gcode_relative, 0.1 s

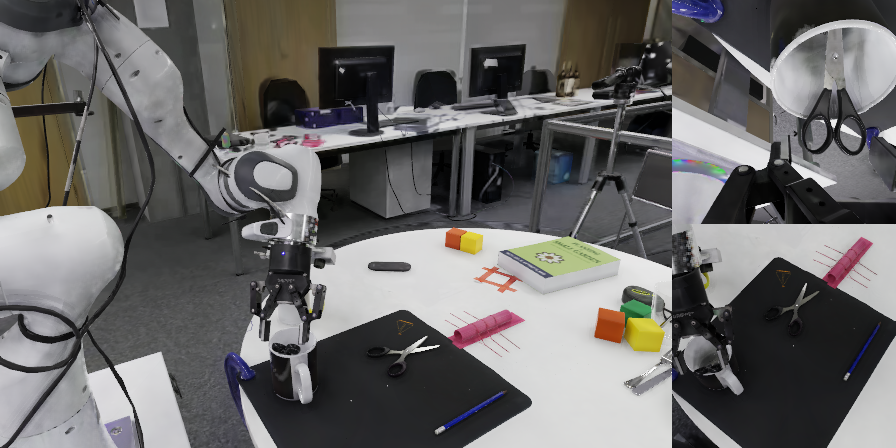R 343 54 132, -34 -44 -83, 74 -67 6, 64. Camera 123 -586 615, 42 82 -37, 88 -47 -3

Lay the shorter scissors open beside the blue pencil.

G91 G1 X0.0 Y0.0 Z0.0 A0.0 B0.0 C0.0 S63.4
